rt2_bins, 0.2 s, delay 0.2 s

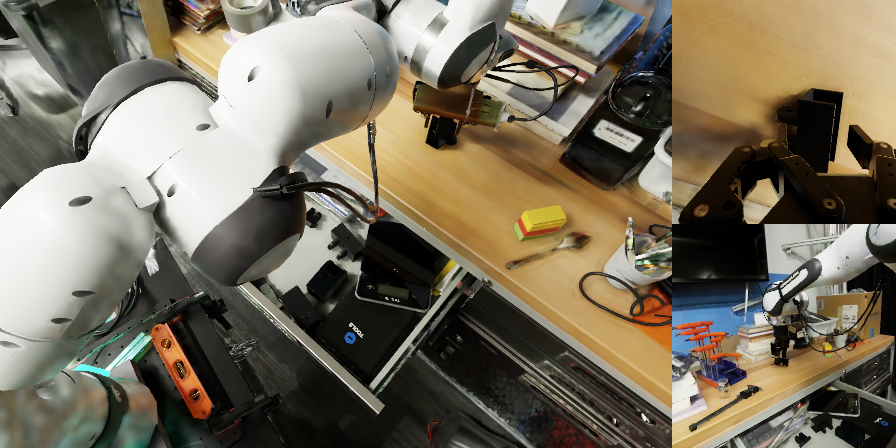R 775 128 381, 7 5 -100, -63 78 0, 58. Camera 287 -242 1052, 25 40 -88, 83 -55 -2

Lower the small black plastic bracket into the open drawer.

0 128 128 128 128 128 128 86
